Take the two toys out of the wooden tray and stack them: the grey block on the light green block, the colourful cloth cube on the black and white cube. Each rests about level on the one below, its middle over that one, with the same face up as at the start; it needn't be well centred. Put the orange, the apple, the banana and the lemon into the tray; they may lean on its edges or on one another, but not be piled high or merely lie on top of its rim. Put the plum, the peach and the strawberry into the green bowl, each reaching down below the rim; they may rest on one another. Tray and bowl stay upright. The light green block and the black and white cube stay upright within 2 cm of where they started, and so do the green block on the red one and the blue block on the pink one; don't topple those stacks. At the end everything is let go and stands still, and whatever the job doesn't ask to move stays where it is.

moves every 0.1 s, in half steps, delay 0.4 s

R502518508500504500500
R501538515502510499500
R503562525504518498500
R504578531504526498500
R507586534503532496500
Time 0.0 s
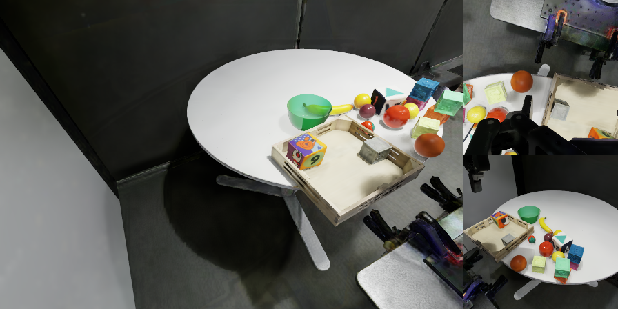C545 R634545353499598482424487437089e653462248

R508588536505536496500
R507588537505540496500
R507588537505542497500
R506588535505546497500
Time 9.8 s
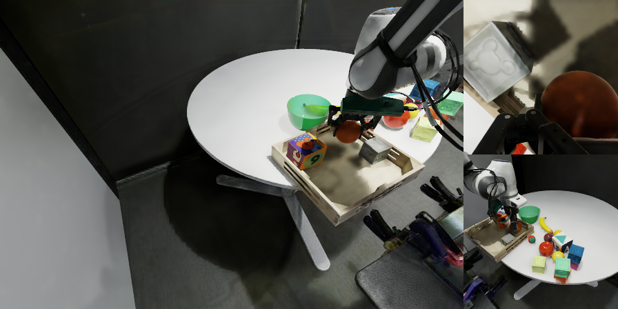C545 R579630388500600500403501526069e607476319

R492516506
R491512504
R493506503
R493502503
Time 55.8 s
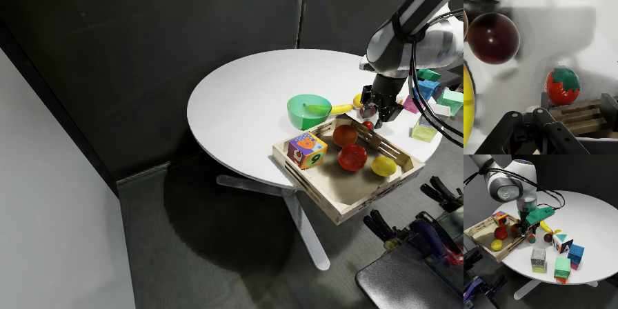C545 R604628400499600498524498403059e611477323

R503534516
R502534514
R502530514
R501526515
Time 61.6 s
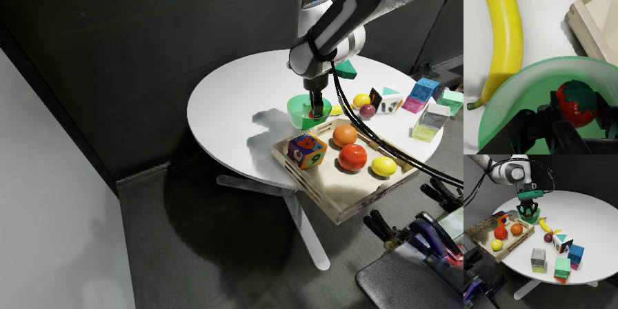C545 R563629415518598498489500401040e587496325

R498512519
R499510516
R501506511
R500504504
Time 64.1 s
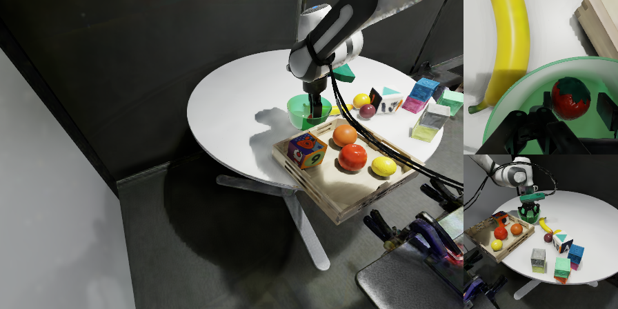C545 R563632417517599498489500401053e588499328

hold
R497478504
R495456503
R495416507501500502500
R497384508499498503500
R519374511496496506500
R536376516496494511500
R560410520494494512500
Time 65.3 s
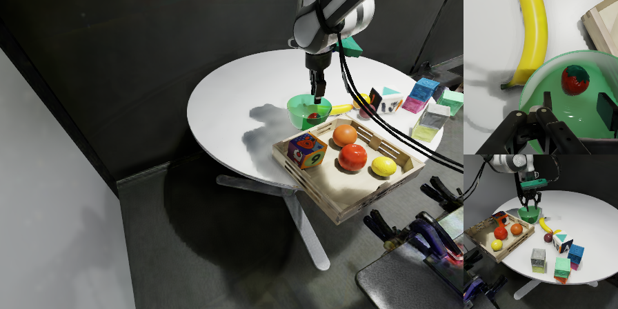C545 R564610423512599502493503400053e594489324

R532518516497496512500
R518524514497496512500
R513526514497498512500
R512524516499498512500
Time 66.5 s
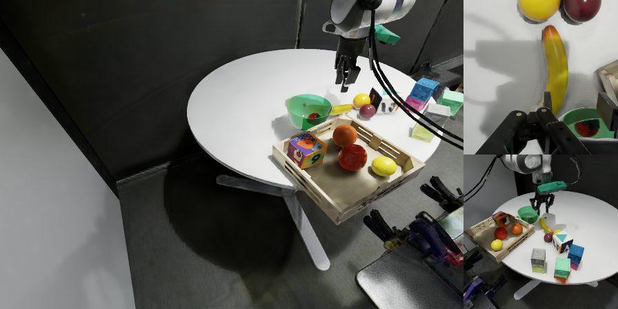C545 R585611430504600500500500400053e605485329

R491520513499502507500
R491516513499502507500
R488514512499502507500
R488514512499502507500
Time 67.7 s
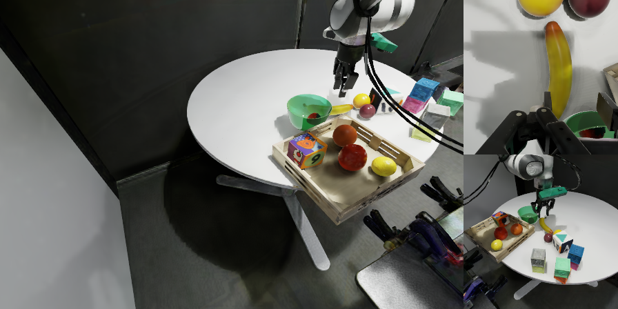C545 R585616431500600500500500400053e605488331

R503498496
R503498496
R503498496
R503498496
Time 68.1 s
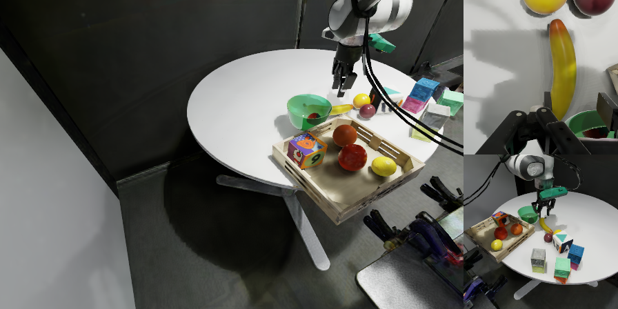C545 R584616432500600500500500400053e605489332

R503498496
R503498496
R503498496
R498518496
R496538497
R496564500
R495578503
R494570510
R493564514
R494552516
R493544517
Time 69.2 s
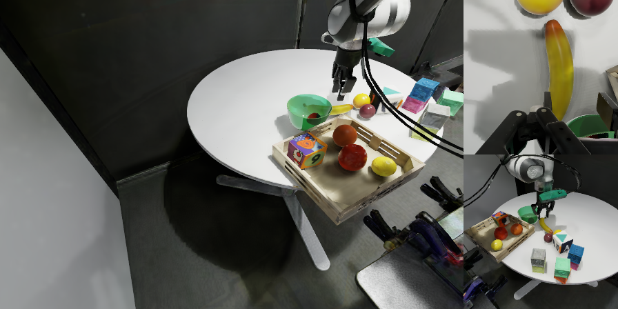C545 R584621430500600498500498400053e604491333

R493538517
R492528515
R492526515
R492524515
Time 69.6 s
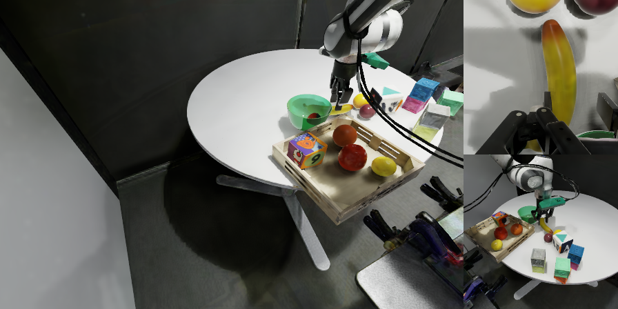C545 R585630430501600498500498400053e603496336

R493524514
R493526514
R493524514
R493518514
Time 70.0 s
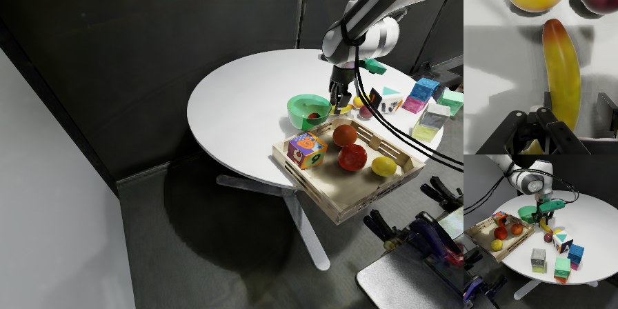C545 R585634430501600498500498400053e603498337

R493512514
R493508512
R493506512
R494506510
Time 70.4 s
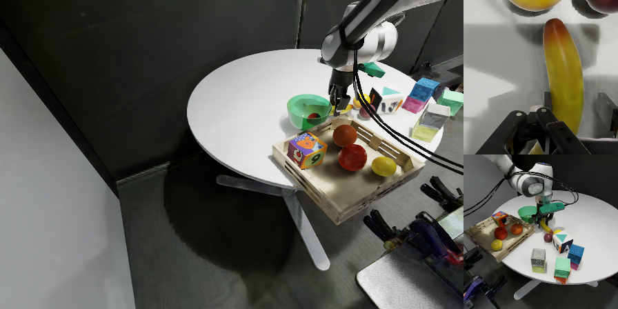C545 R585636430501600498500498400053e603500338

R496506506
R497502504502500499460
R499500503500500500460
R500498500499500498460
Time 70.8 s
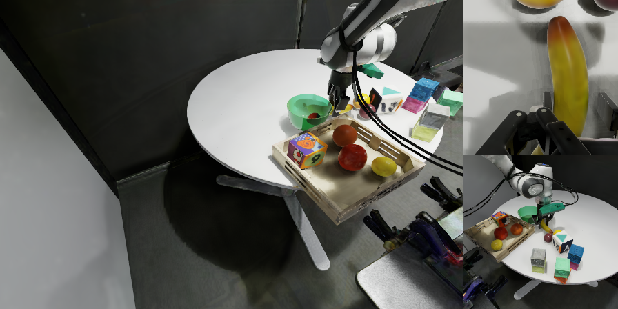C545 R584637431500600499500499400053e603500339

R500498500499500498460
R501498497499500498466
R501500497499500498468
R501500497499500498468
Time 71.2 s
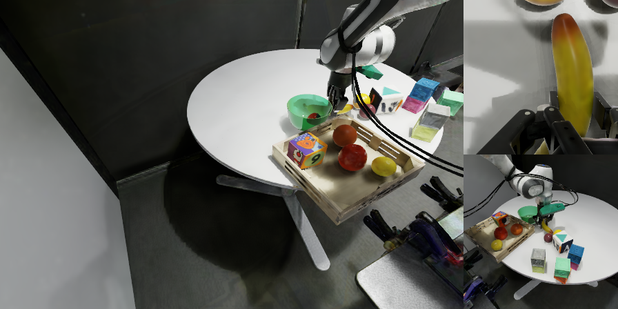C545 R584637432500600500500500400037e603501339

R501500497499500498468
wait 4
R503500496
R503500496
R504500498
R504500498
R502498513
R500496529
R499496534
R497496535
R500476527
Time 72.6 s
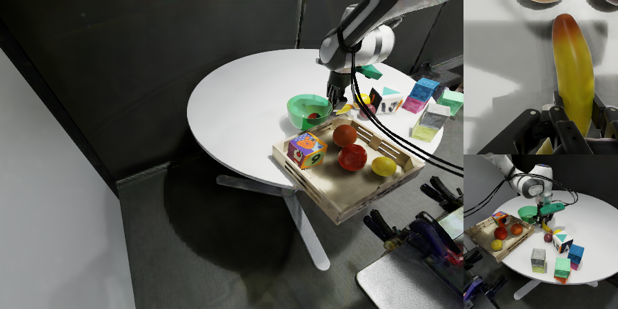C545 R583637432500600499500499400032e602502339

R501452520
R502410514
R502372508
R501344497
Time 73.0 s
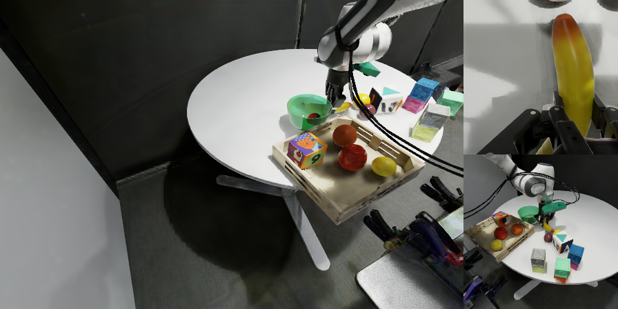C545 R583637435501600499501499400032e602503340

R498332487
R494362454
R492400422
R492434400
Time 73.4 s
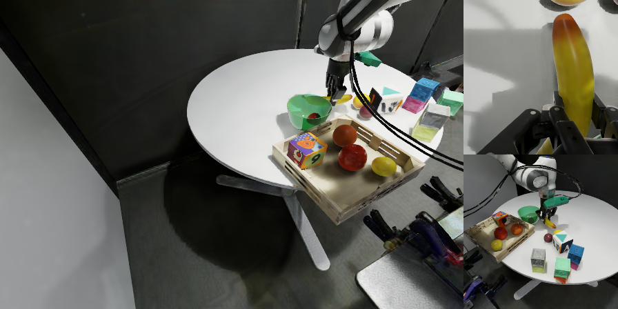C545 R583627438502600499501499400032e603499338

R490460383498500501490
R490468381501498502490
R489472385
R489474385505498502490
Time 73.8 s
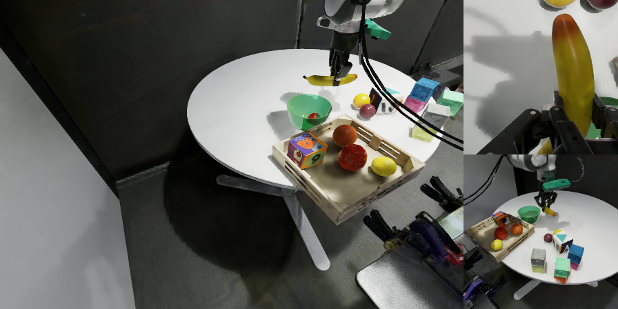C545 R581608435501600500501500400032e605488332

R491476384506498504490
R490478387506498504490
R489480385506498504490
R489480385504496505490
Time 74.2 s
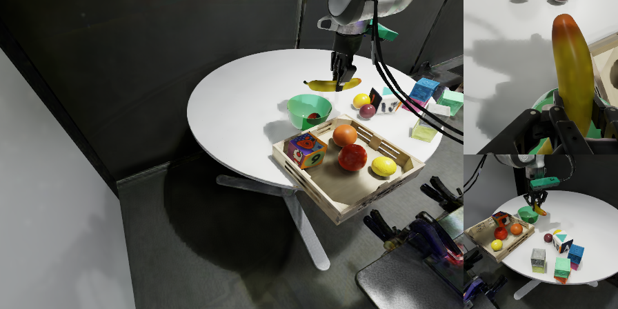C545 R578606421502600497502497400032e606480323

R489480388504496505490
R489480388505496506490
R486480387507498505490
R486482387507498505490
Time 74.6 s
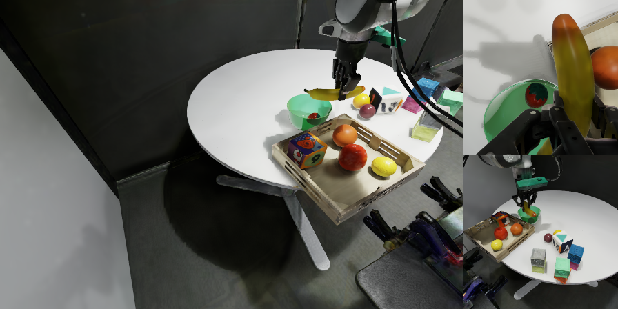C545 R575605407503600497504497400032e608473315

R483482386507496505490
R482482384505496506490
R482482389505496506490
R483482391505496506490
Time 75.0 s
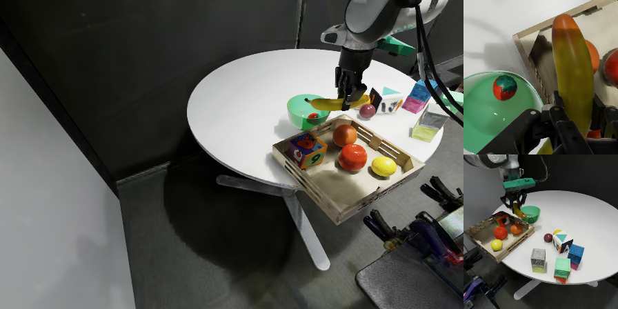C545 R573604393503600497506497400032e610468308

R483484391505496506490
R483486391505498506490
R483490391505498506490
R483494391506498508490
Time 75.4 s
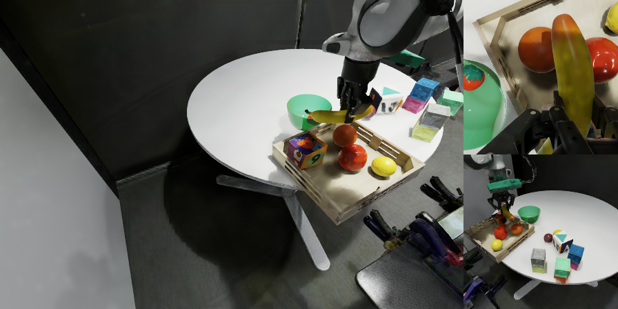C545 R570604378503600497509497400032e614464301

R484498392506498508490
R486508396505498506490
R487518400505498506490
R491540425505498506490
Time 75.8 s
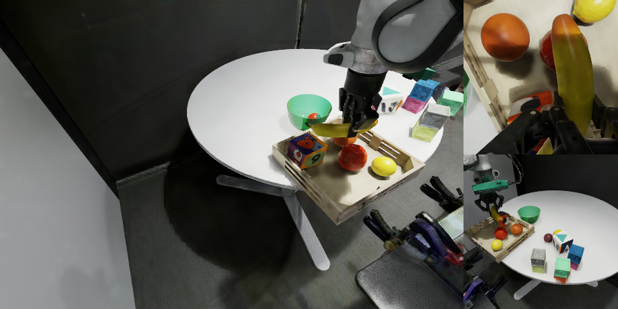C545 R567605364504600497510497401032e617461295

R495558447505498506490
R499576470505500506490
R499590485504502505490
R498572492503502505490
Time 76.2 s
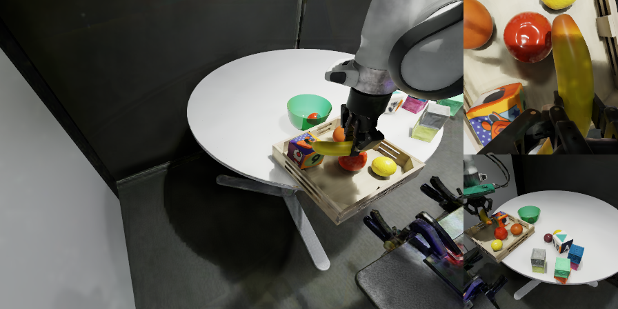C545 R564608350503600497512497401032e618460292

R496570495
R493560499
R493554503503498505490
R492548506503498505490
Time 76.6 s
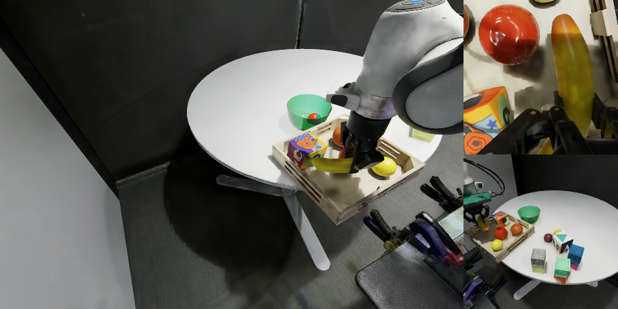C545 R564617345503600499512498401032e613462294

R492542506503498505490
R492536506503498505490
R492528506503498505490
R494520505503498505490
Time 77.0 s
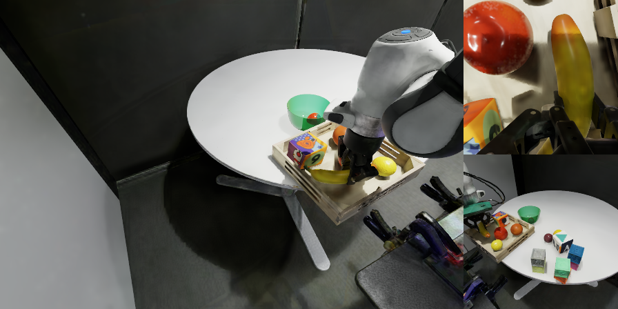C545 R565626344503600499511498401032e606466299

R494516505503498505490
R494516505502498508490
R494516505502500508490
R494514505502500508490
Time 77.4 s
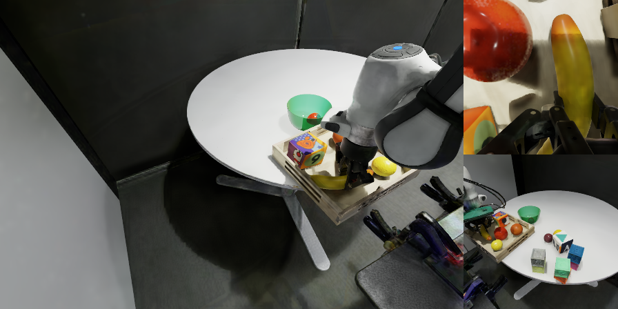C545 R565632344503600499512498401032e601469303

R496510506503498505490
R494504505503498505490
R495502504503498505490
R495502503503498505490
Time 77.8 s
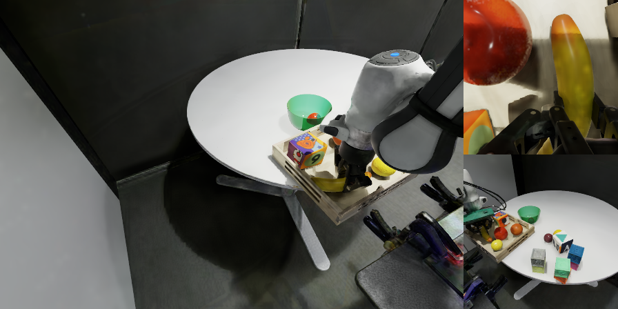C545 R564635344503600499511498401032e599471305

R495502503503498505490
hold
R500498500502498504521
R502498499501500502521
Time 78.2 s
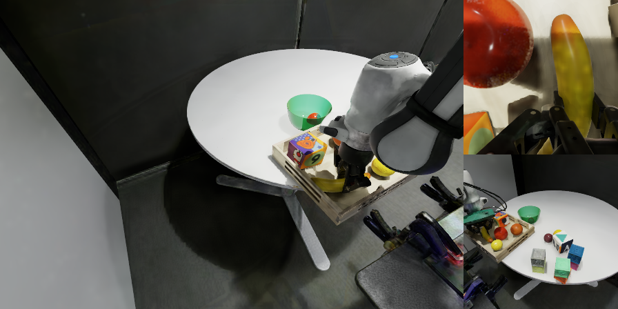C545 R564635344503600499511498401032e599472305

R504498498500500500521
R505498496500500500515
R503496496500500500506
R503496496
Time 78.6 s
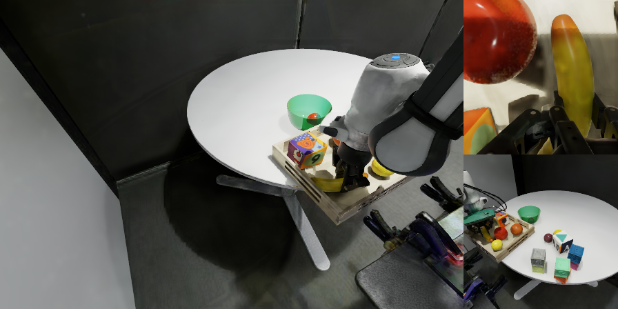C545 R563636345500600500512500401038e599472306

R502496499
R500496500
R500494500
R500494500
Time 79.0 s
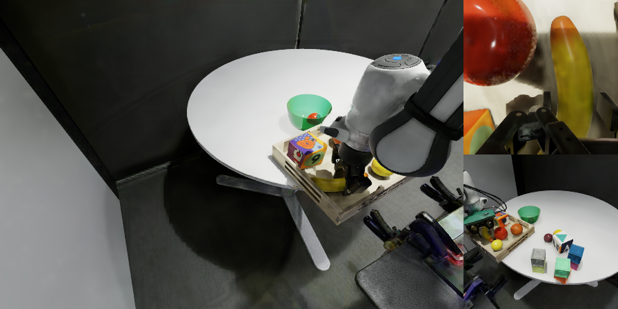C545 R564636344501600500512500401053e599472306

R500494500
R500496500
R500496500
R500496500
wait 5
R502478499
R502454499
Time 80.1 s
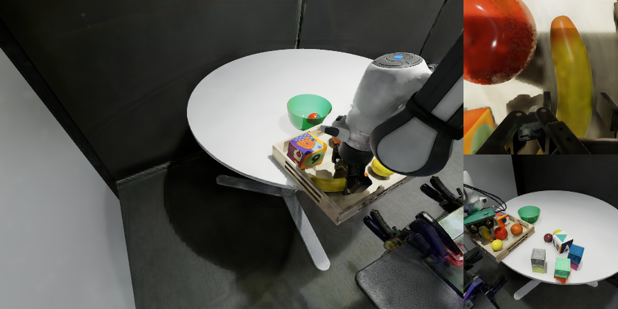C545 R564635345500600500512500401053e599471306

R505412506
R513378514499496498500
R526372532499492498500
R537380544499488498500
R549410556501484497500
R556438566501482497500
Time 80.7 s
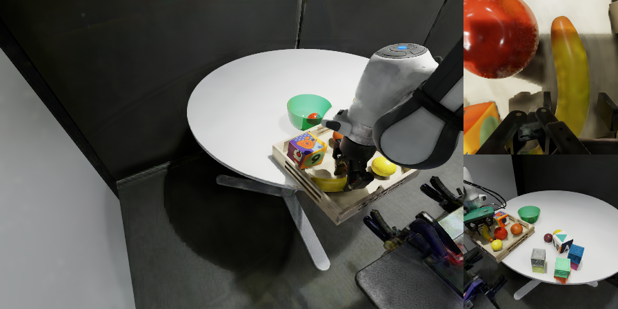C545 R563630345500600500512500401053e603468303

R560466574501480497500
R559482581500478496500
R555492587500478496500
R550498591499476494500
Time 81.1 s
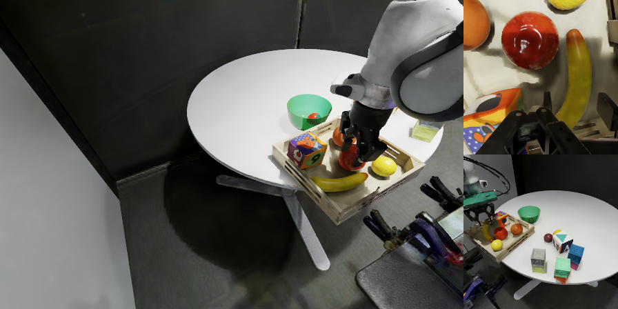C545 R567613352499600500517500401053e616461295

R549506594497476495506
R548516597497476495506
R547524597497476495509
R547528597497476495500
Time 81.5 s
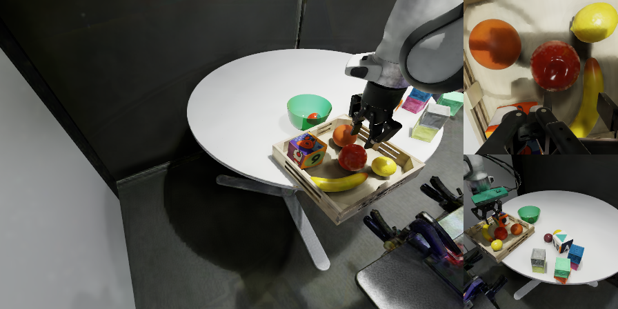C545 R576609363498600501526501403053e621460295

R545528598497476495507
R545528598496476495500
R546528600496476495505
R546528600496476497500
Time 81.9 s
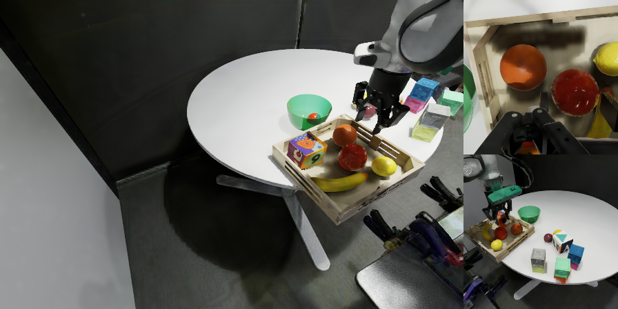C545 R585608376499600501538502407063e621461299

R546528600496476497500
R545530598496476497500
R543530599496478497500
R540530598496478497500
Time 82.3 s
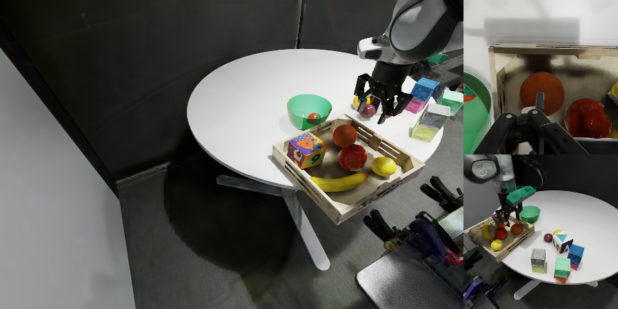C545 R591609386499600501547501412067e620464305

R539532599496480497500
R537532595496480497500
R522530574495486498500
R519530568495488498500
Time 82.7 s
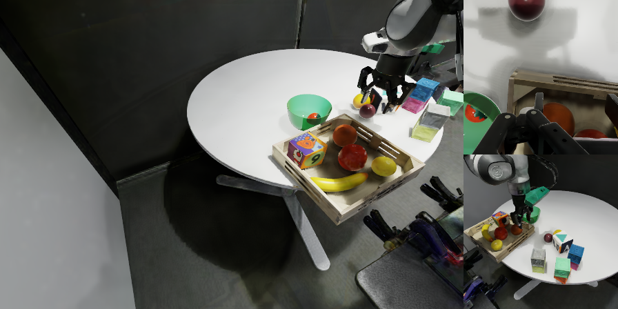C545 R600610399500600502556502417068e620467312

R514528562495490498500
R515528559497490499500
R512526552497492499500
R511526546496494500500
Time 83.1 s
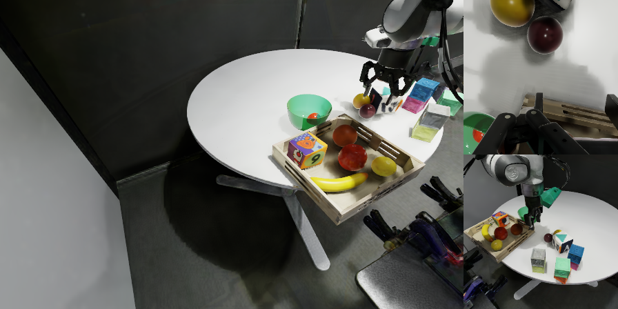C545 R607612411500600501563501423068e620472320

R508524540496494500500
R505524538496494500500
R503524534496496500500
R504524531
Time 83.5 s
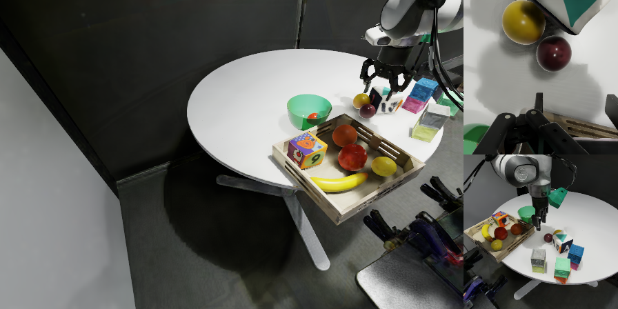C545 R610613417501600502566501425068e620474323

R503524530496496500500
R503522530
R500522524
R499522521
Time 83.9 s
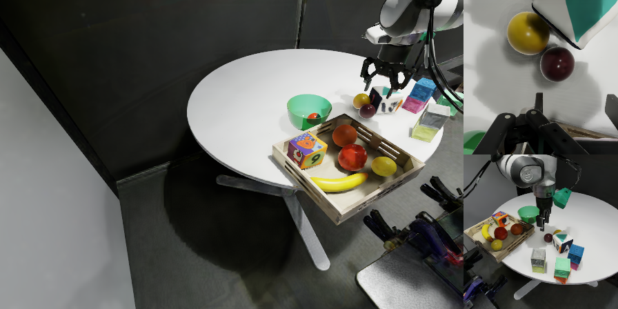C545 R612613420500600501567501426068e621476326

R494522516
R493520514
R493520512
R494520512
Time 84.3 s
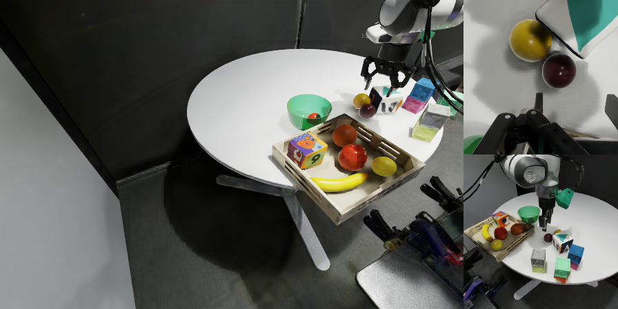C545 R613613422500600501568501427068e621477327

R496518511
R498514510
R499508507
hold
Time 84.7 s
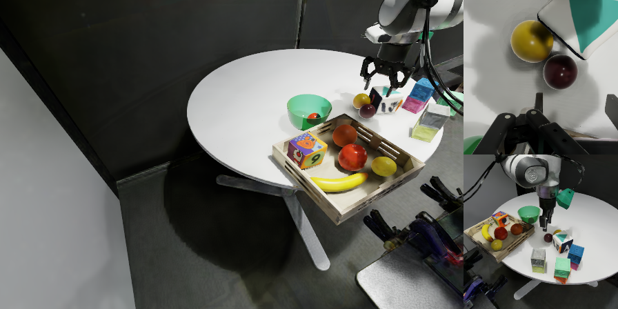C545 R612614423500600500568500427068e621478328

hold
R501496497
R500496496
R500496496
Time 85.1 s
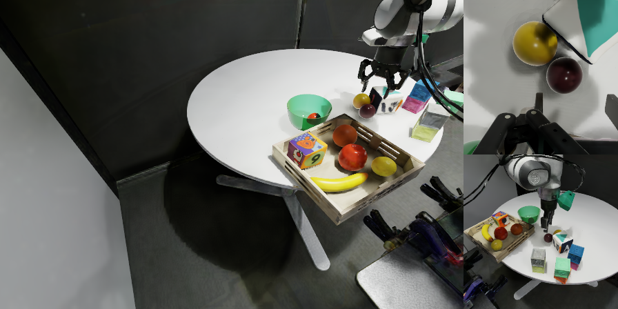C545 R612617424501600499568499427068e620480330

R500496496
R500496496
R500496496
R500496496
R500496496
R500516496
R500538496
R500562496
R503580501
R503576507
R503572512
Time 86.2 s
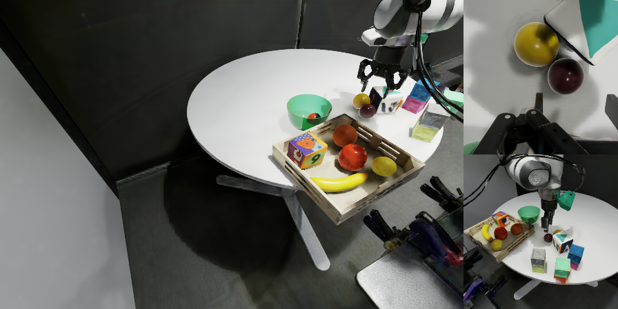C545 R612617424500600499568499427068e620481330

R502562514
R500554518506500499500
R499548521506500499500
R499538521
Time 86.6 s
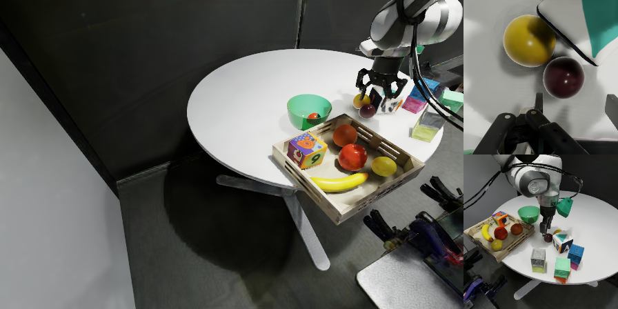C545 R612626422500600497568498427068e620484333

R499534521
R500532522
R501534521
R501536520
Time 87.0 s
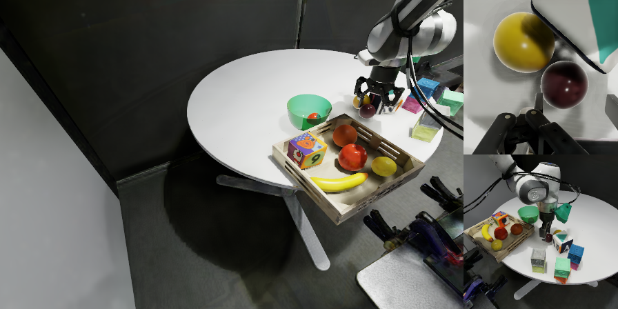C545 R612631421500600498568498427068e619487336

R501534520
R501528520
R499522521
R499518521
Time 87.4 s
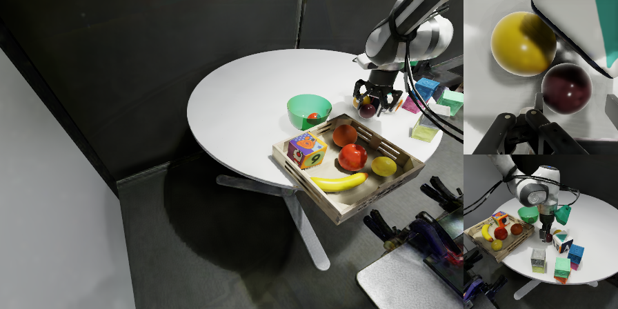C545 R612634421500600498568498427068e619488337

R499516521
R501514515
R501512511
R501506506502498499460
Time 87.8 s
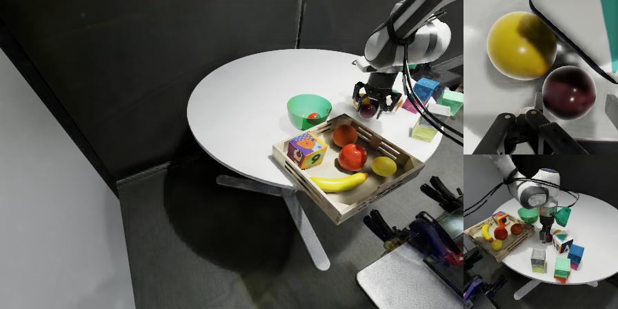C545 R612635422501600498568498427068e619490338

R499500503500498500460
R500496500500500500460
R499496498500500500460
R500496496500500500460
